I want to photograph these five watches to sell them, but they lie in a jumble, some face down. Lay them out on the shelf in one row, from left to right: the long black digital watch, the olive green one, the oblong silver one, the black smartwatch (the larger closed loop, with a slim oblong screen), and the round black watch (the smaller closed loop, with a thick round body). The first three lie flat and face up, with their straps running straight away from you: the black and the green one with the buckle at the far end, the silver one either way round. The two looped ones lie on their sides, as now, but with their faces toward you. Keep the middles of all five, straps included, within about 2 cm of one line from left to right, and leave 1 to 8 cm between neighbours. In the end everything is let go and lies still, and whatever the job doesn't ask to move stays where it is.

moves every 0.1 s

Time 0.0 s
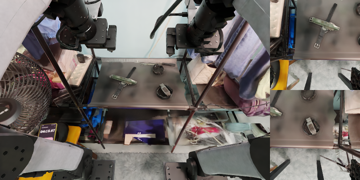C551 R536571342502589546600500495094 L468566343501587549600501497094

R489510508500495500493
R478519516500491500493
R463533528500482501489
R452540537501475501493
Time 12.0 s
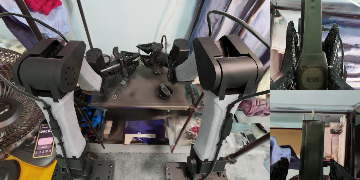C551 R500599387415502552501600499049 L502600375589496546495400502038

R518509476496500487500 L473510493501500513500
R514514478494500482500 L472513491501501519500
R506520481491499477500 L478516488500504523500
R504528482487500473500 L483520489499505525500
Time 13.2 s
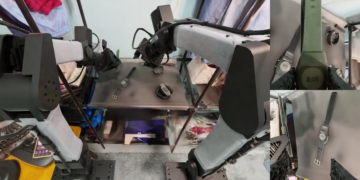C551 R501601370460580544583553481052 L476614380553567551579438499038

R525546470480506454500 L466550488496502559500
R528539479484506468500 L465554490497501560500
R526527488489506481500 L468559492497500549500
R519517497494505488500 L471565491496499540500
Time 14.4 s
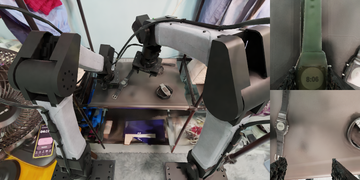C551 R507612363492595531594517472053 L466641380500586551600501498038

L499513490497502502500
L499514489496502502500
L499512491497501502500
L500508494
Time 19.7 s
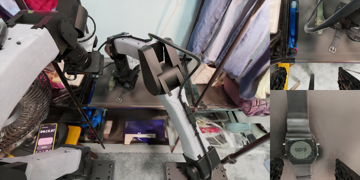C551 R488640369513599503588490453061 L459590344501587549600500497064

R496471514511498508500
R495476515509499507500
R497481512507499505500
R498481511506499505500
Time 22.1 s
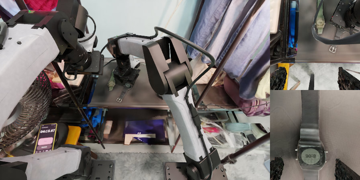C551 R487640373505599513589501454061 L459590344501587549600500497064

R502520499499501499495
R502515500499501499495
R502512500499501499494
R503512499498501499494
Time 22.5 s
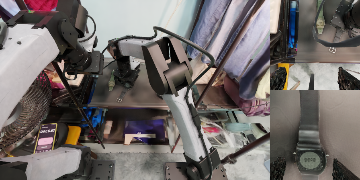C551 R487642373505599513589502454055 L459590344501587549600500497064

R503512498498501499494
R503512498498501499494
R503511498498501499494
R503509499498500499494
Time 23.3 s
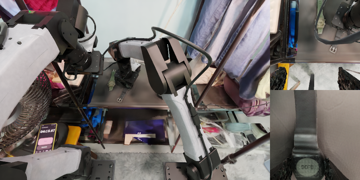C551 R488644373506599512588500453038 L459590344501587549600500497064

R499500499500500500494
R499499500500500500494
R499499500500500500495
R500499500500500500495
R500484500500500500507
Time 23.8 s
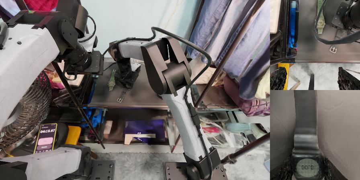C551 R488645373506599512588500453037 L459590344501587549600500497064

R499469500
R499462500500484500500
R500460500501469500500
R502465496500455499500
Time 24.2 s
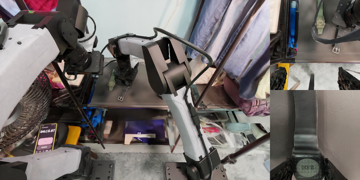C551 R487641373505599511595499468037 L459590344501587549600500497064

R503462498501447500500
R502459499503442501500
R501459499504439502500
R502462497503438502500
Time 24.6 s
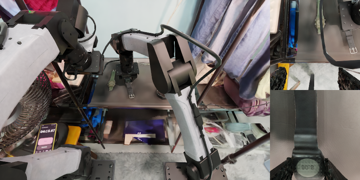C551 R488635374499599511598499520037 L459590344501587549600500497064

R502465495503437502500
R503470494502437501500
R504471493503437502500
R503476494503437503500
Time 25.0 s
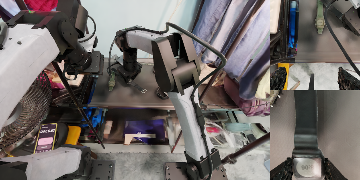C551 R490634373494600506571500571037 L459590344501587549600500497064

R501479495504437504500
R500483495503437504500
R498486495503436504500
R498490496502436503500
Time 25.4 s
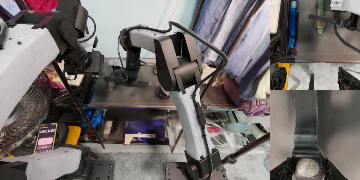C551 R491634373489599502519500598037 L459590344501587549600500497064

R497496497502436503500
R498506496500439502500
R500514494498442501500
R499518494498459502500
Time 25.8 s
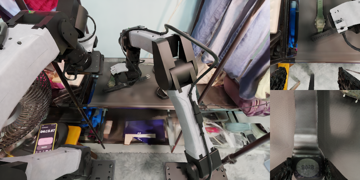C551 R491638373490599496464500593037 L459590344501587549600500497064

R499519495499474503500
R499516496499487503500
R498517497499493503500
R497510500500496503500
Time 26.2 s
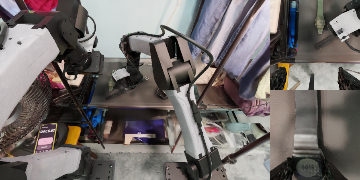C551 R491643372490599494450501587037 L459590344501587549600500497064

R497506500500498503500
R497502499499498503500
R498501498499499503500
R498501497498499502500
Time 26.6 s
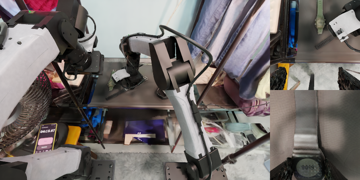C551 R491644372490599494449499586037 L459590344501587549600500497064

R498501497
R499500497
R499500498
hold
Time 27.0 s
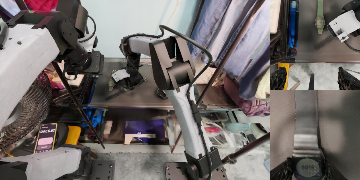C551 R490644372488599494448499586037 L459590344501587549600500497064

hold
hold
hold
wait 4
R501499499500500500517
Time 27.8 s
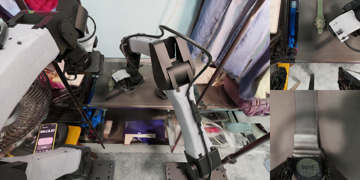C551 R490645372488599493448500586040 L459590344501587549600500497064

R500499499500500500517
R500499500501500500511
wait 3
R501482500
R502466500
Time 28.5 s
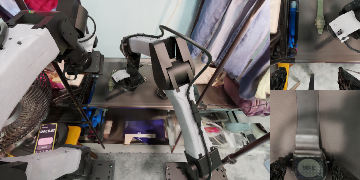C551 R491644371488599492448501586054 L459590344501587549600500497064

R511450497502514502500
R519438497504528503500
R529443492505540504495
R534452490506545505495
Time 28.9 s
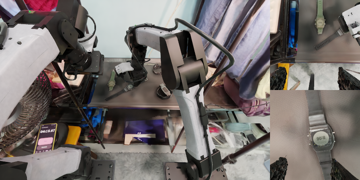C551 R498632369487599495470500595051 L459590344501587549600500497064

R534468490507548506494
R531479496509550506495
R530482501511552507494 L511511509498507501500
R531481505513554507495 L522523519496514502500
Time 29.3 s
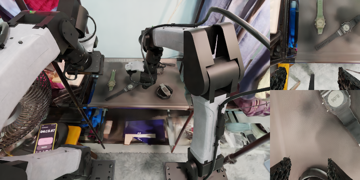C551 R510628361485599502516501599043 L460592345501588547600501496064

R533480507514556506494 L536539531494527503500
R536479508514557505500 L547548539493538504500
R541480508514558504495 L552547542493546504500
R545480506514558503500 L553544542494550504500
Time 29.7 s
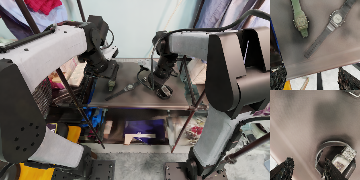C551 R521626356486598513564499576037 L471611355509595531593503464064

R547481505514553502500 L553535542496550502500
R547481504514548502500 L552528544498549501500
R532483508513533501500 L549527539499543500500
R519485512511521499500 L544531533498538500500
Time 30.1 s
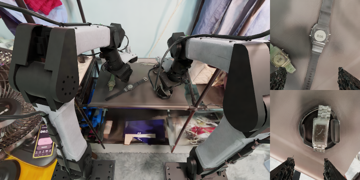C551 R533624353492597521590498544036 L483625368517597518570501428064

R508487515510511498500 L533531519498527499500
R505488514510507498500 L524528512500519498500
R504488514510505498500 L516514505501511497500
R504488514509504498500 L513504503501508497500
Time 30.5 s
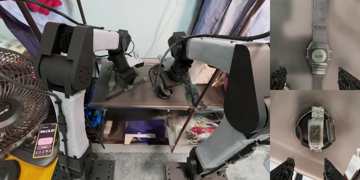C551 R534624355494597524592496538036 L488633373519597515557501418064

R503489511508502498500 L511502498499506498500
R502492508506501499500 L509503496498505498500
R501495505504500499500 L509503495498504498500
R500498502 L509503496498504498500
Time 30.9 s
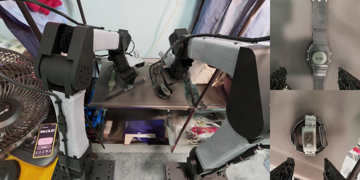C551 R535621357496595530593493536036 L489633373520597515555501417064

L508502496498503498500
L505502497
L502500498
hold
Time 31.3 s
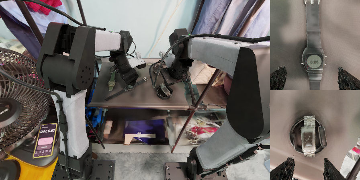C551 R535621357496595531593492536036 L491634372522597513553499415064

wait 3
L501512502
L503525504500501501500
L503532503
L501534500
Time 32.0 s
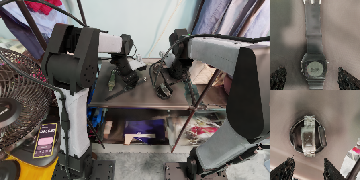C551 R535621357496595531593492536036 L492640373522597512553498415064

L499525497
L498516498
L499509500502500500495
L499506500501500500495
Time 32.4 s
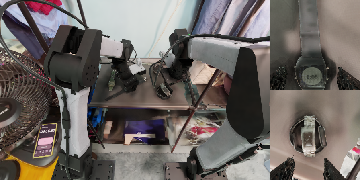C551 R535621357496595531593492536036 L492644372522597512553499415061

L499504500501500500494
L498505499501500501494
L498505499500500501494
L498505498500499501494
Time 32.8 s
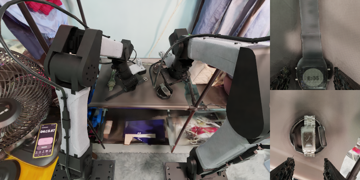C551 R535621357496595531593492536036 L492644373522597513552499415053

L498504498500499501494
L498503498500499501494
L498501500500499501494
L499501500500499501494
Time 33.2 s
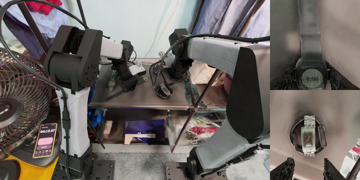C551 R535621357496595531593492536036 L492645372522597513552499415045

L498501500500499501494
L498501500500500501494
L499500499500500501494
L499500499500500501494
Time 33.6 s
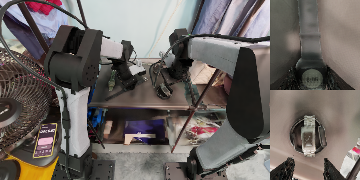C551 R535621357496595531593492536036 L491645372522597513552500415038

L499501499499500500494
L499500499499500500495
L499500499500500500495
L499487499500500500507
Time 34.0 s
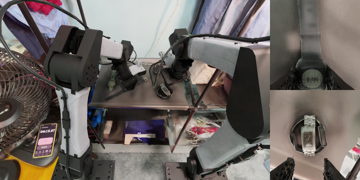C551 R535621357496595530593492536036 L491645372522597513552500415037

L498473499
L488453505500491500500
L478433511500482500500
L459433524503469499500
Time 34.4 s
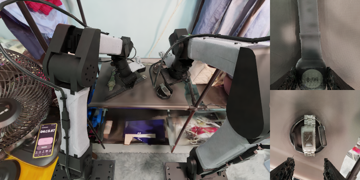C551 R535621357496595530593492536036 L490638374521597512558498419037

L440443532504459499500
L425463532502452500500
L422477532500448500500
L428491532501450500500
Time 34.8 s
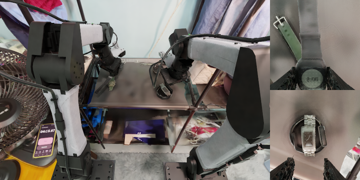C551 R535621357496595530593492536036 L468628384512597523588500453037

L434505532501453499500
L451524523499463499500
L466533519500471500500
L482527517504482500500
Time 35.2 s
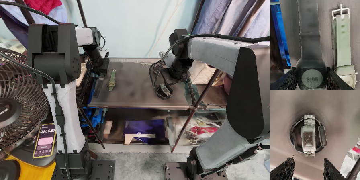C551 R535621357496595530593492536036 L453638387504598520599498487037

L490522516506489500500
L494518513505494500500
L495515513505496501500
L494509511505497501500
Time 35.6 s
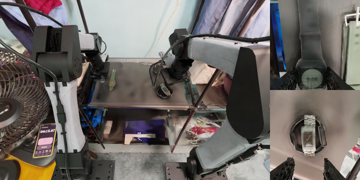C551 R535621357496595530593492536036 L453644389503598522600498492037

L495503509504498501500
L495501508503498501500
L495500507503498501500
L495500507503498501500
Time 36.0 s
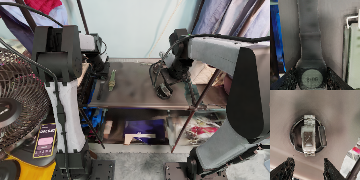C551 R535621357496595530593492536036 L453645389503597523600499492037

L495500507502498501500
L496500506
L496500505
L497500505
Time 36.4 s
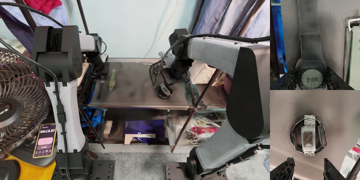C551 R535621357496595530593492536036 L453645390502597524600499493037

L497500504
L497500503
L498500503
L498500503
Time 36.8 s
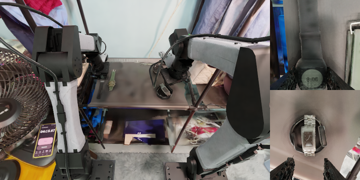C551 R535621357496595530593492536036 L452645391502597525600499494037

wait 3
L501500498
L501500498
L500500498
L501500498
L501500498
hold
hold
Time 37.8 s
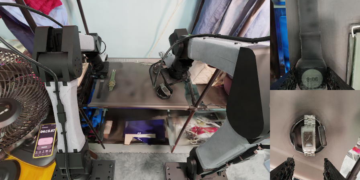C551 R535621357496595530593492536036 L452645391502597525600500494037

L500500498500500500514
L500500498500500500513
L500500498500500500509
L501500498
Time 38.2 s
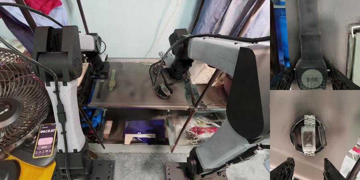C551 R535621357496595530593492536036 L452645391502597525600500494049

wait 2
R498511506499497499500 L500481497
R496521512497494499500 L501463495
R496520512498494499500 L502441482502500499500
R497513512500496500500 L504419472506500499500
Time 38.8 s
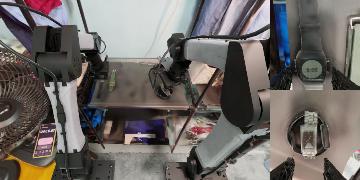C551 R535627357497597525591493540036 L452640388502597523600500494050

R496500512504498501500 L507408460510499499500
R496498511504499501500 L509414449511499499500
R497498510503499501500 L511431440509499499506
R497498509503499501500 L511443437507499499506
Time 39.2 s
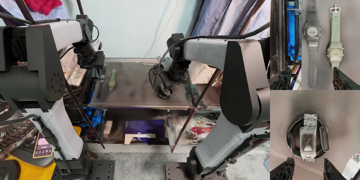C551 R535627358497597526591492541036 L452617377502594534600500496052

R497498508 L513444435508500499505
R497499507 L512440436509500499500
R498499505 L511438434509499499500
R498498503 L511440433508499500500
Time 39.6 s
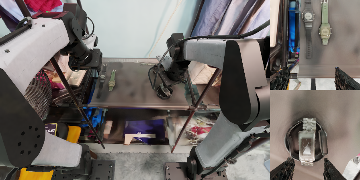C551 R535627359497596527591492541036 L456597356502589545600499496056

R498498502 L509452438505499500500
R498498501 L507462443502499500500
L503476462
L502483478
